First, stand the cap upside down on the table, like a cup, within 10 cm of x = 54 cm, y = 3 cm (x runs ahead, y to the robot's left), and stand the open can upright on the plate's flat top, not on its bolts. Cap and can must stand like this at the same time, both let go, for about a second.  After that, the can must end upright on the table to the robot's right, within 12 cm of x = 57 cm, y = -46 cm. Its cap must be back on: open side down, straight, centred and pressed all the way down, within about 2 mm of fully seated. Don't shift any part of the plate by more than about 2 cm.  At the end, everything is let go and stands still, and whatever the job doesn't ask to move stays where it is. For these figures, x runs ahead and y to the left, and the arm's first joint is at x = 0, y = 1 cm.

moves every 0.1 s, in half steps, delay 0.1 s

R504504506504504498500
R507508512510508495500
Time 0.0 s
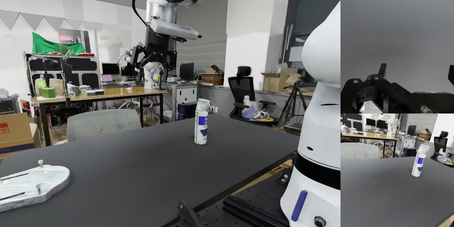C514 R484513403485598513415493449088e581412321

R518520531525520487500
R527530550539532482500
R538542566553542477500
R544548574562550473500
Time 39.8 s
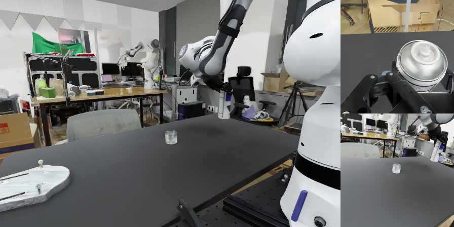C514 R578533491571557541549502413059e567424375

R650500582496544500490
R638520574496542498490
R625540567494540498490
R584572543494530498490
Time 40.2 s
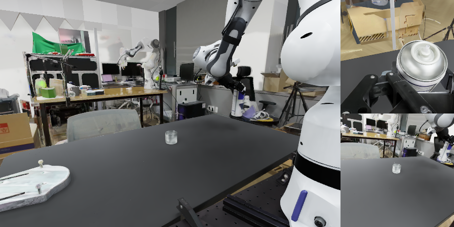C514 R601533504577558528532503405059e570432386

R547594523494522498490
R520594505494516500490
R504584494496512500490
R502556492500512500490
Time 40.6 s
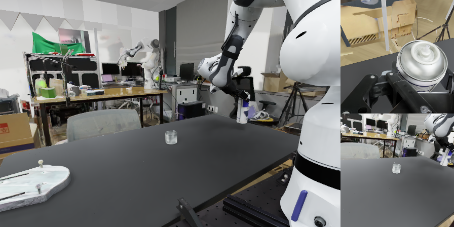C514 R609547509579557521526500403059e571443397

R503534490502510500490
R503512490502510502490
R503498490502508502490
R505492490502508502490
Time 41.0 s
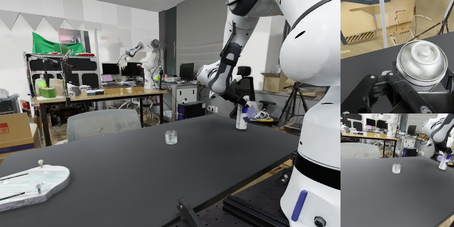C514 R609554509580557520525499403059e570447400

R505492488502508502490
R505494486502508502490
R505496484500508500490
R505496484500508500490
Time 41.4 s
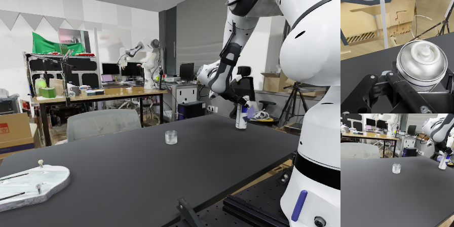C514 R609553510579557520524500403059e570448400

R505496484500508500490
R505494486500506500490
R503494490
R500494494
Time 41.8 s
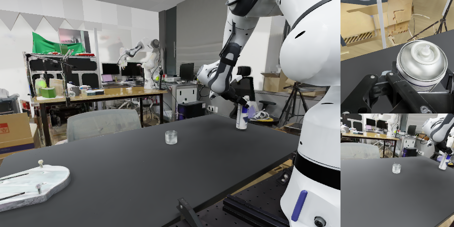C514 R609554509580558518522501402059e570448400

R500494496
R498494496
R498496498
R498498498
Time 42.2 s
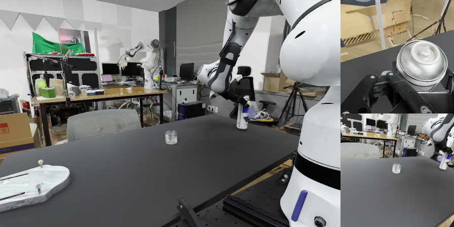C514 R610553508580557517521501402059e570447400

R498500496
R498502496
R500502496
R500502496
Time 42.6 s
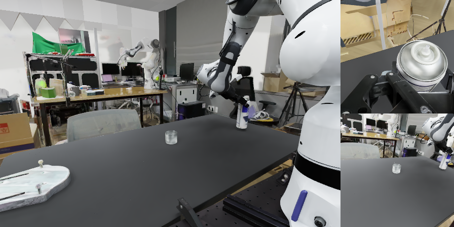C514 R609553508580557517521501402059e571447400

R500502496
hold
hold
hold
hold
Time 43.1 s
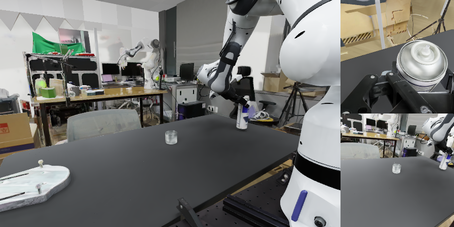C514 R609553508580558517521500402059e571447400

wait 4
R500510502
R500520502
R500528502
R500536504
R500532508
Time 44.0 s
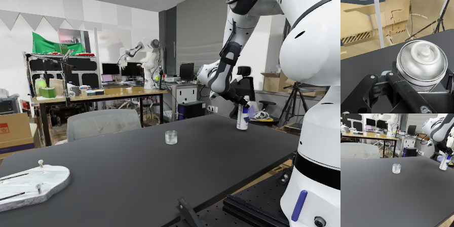C514 R609554507580558517521499402059e571447399

R499528512
R499522514502498500529
R499516516504498500529
R499514518504498500529
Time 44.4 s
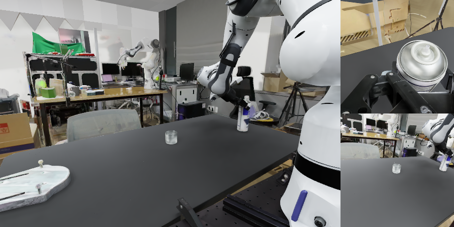C514 R609556506580558516520499402062e571448400

R499510518504498500522
R491502514502498498513
R482492507500498498505
R452470495
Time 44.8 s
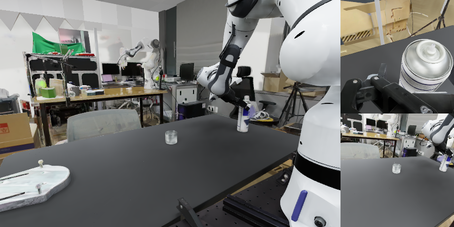C514 R609557507580558517521500402088e570448400

R425448486
R388438464500496496500
R365432443500494494500
R352452418501486490500
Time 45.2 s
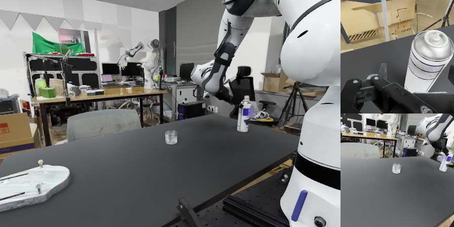C514 R598552509579557521525502403088e566447399

R351472400501480488500
R358490390503474484500
R366496389503472482500
R372496389505472482500
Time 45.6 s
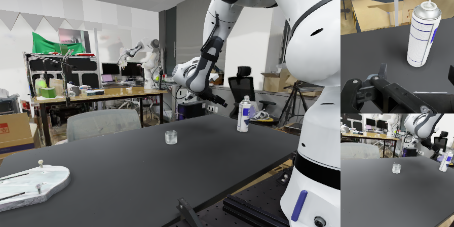C514 R572551501578553532536503407088e557442393

R376494393505470482500
R377494395505472482500
R377496399507472482500
R377500401507474482500
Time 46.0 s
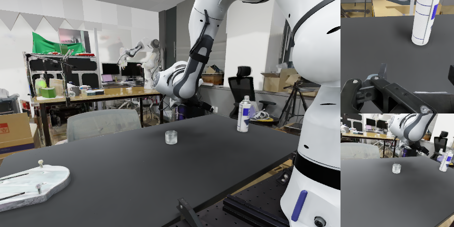C514 R549554488575547546551502414088e548440387

R379506403507476482500
R381514405507478484500
R381524409507480484500
R383536414507482484500
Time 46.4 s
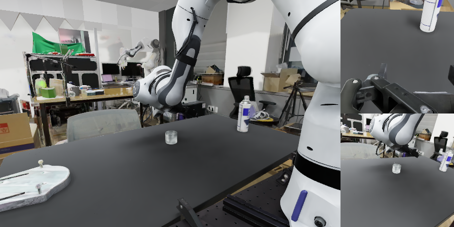C514 R527557475570542557563502422088e539441381

R382542418509484486500
R382546424509488488500
R382548427509488488500
R395542438507492488500
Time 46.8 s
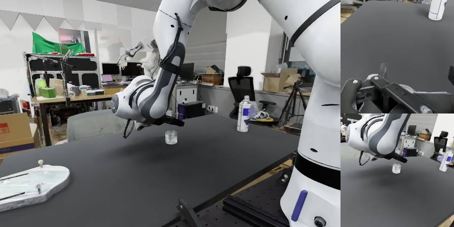C514 R507565461565538565570501429088e529447378

R411538447507494490500
R438526463507498490500
R461516474504502492500
R485504485502504494500
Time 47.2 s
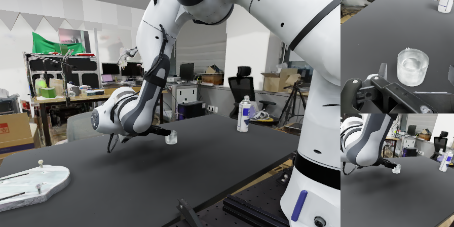C514 R493571454562535571575501434088e521455375

R498496492502506494500
R506490492502506494500
R509490490500506494500
R511490491500506494500
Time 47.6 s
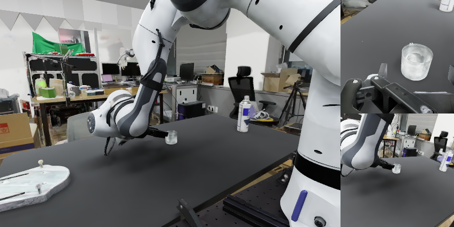C514 R490573453562534571575502434088e519458375

R511490489500506494500
R509494488500506496500
R505496490
R500498494
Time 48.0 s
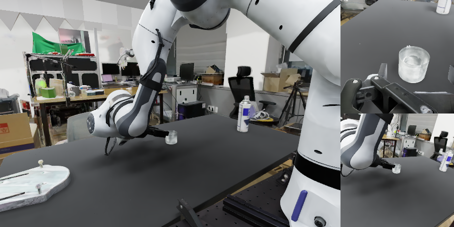C514 R492572453564533570574501432088e519458375

hold
hold
hold
hold
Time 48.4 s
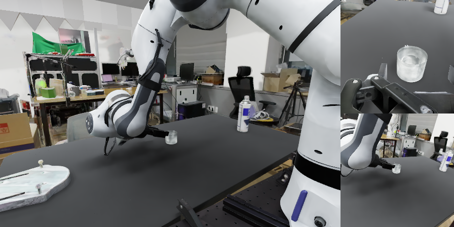C514 R491571452564532569573501432088e519458374

hold
R504506504
R508512506
R517532515
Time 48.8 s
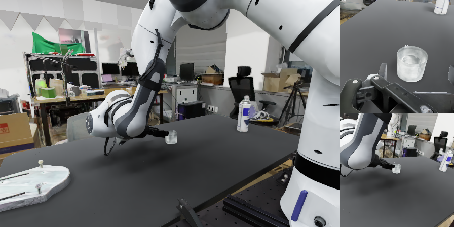C514 R492572452564532569573500432088e519459375

R527548525
R538556538
R541560550
R541548558500496506500
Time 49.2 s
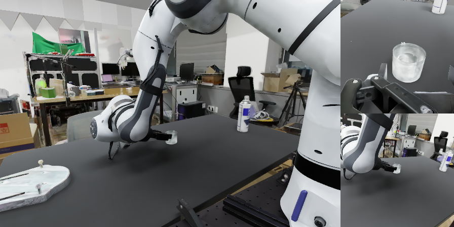C514 R496576454566531568572498431088e518461376

R537534562502494508500
R529520556502494508500
R523514547502494508500
R514510535502494508500
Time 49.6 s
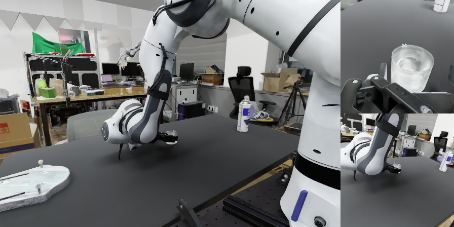C514 R503581461567531567571497430088e520464379

R507510526502492508500
R501510518502492506500
R499508514502492506500
R497510512502492506500
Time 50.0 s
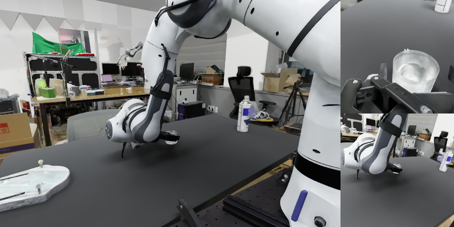C514 R505581463567531567571498430088e520464381

R497510512502492506500
R497510512502492506500
R497508512502492506500
R502508508502494506460
R506506504502498504460
R506502500500498502460
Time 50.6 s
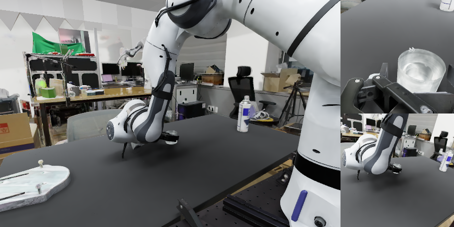C514 R504582465565532569573499432080e521464381

R502498498500500502460
R500496498500500502460
R500494498500500500460
R500494498500500500460
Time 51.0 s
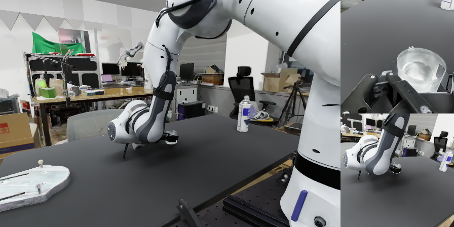C514 R504583465564532569573500432059e521464381

R500494498500500500460
R500496498
R500496498
R500496498
R500496498
hold
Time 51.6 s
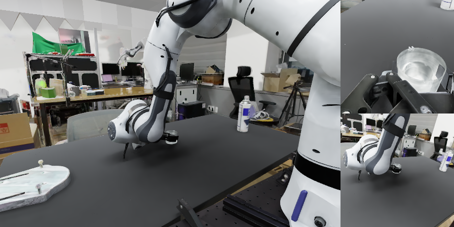C514 R504582465564532570573500432059e521464381

hold
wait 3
R498486500
R498474500
R504434500504502502490
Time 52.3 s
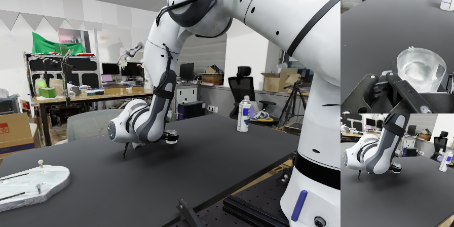C514 R504581465564532570573501432059e521462381

R510398503508504504490
R543388512533514520490
R577388522556524533490
R605404528576530542490
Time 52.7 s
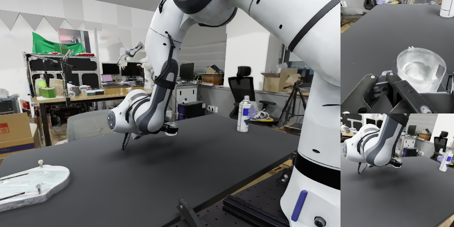C514 R505570467564531570571512430059e524455379

R613416530584532547490
R610424532590532547490
R604422532592532547490
R598420533592532547490
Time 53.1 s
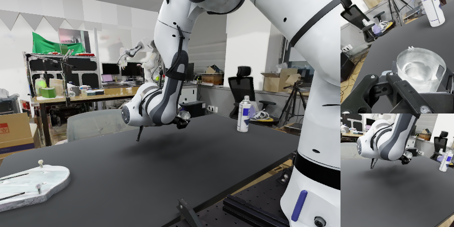C514 R522559473570520569549556434059e528449378

R596418535593532549490
R596420537594530547490
R598422537594528547490
R602430538596524545490
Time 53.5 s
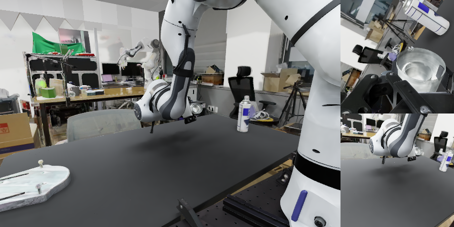C514 R538548479577509563520591463059e530447379

R606436538598520543490
R608444542600514539490
R610450544602510536490
R610456546605506530490
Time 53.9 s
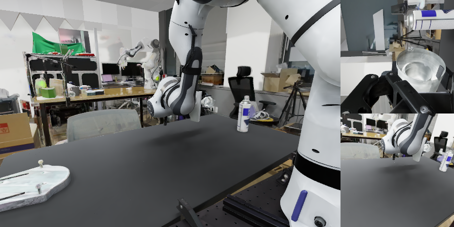C514 R554540485583499556493599511059e533446381

R608464548607504526490
R605472552607502522490
R601476556609500518490
R597478561609500518490
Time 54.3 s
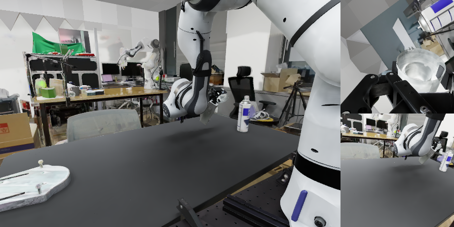C514 R573534490586487549478577560059e535449385

R597478565609500516490
R596478569609500516490
R600480570607502516490
R599494563584502511490
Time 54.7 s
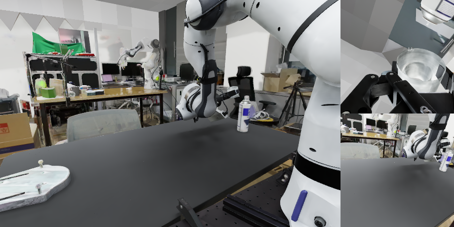C514 R591530497589475538470531590059e537457392

R597508555558504505490
R578518542534506500490
R560522537518504499490
R534522532508502498490
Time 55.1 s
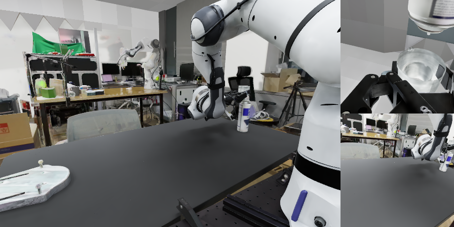C514 R607529503591469529470502595059e541465399

R517518527
R503512524
R495510522
R493508520
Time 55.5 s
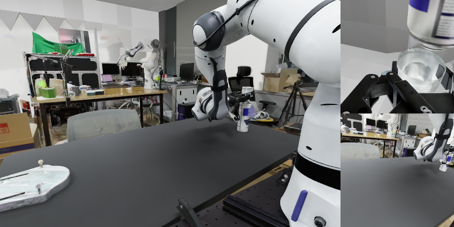C514 R612530505591469528471500596059e543467401

R493508518
R493510518
R495508516
R497506512
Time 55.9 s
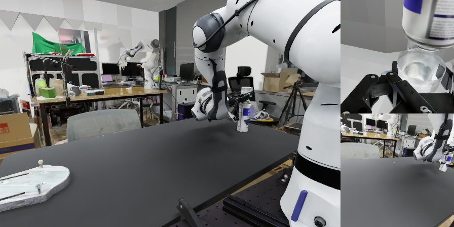C514 R611531506591468528470499595059e543469401

R500502506
hold
R498496498
R498496496
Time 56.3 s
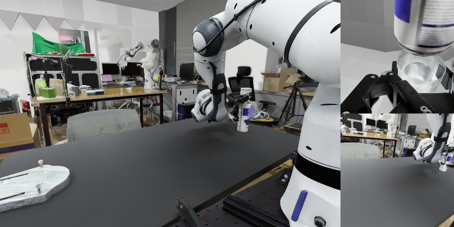C514 R611532508590468528470499595059e543471402

R498496494
R500496494
R500496494
R498496494
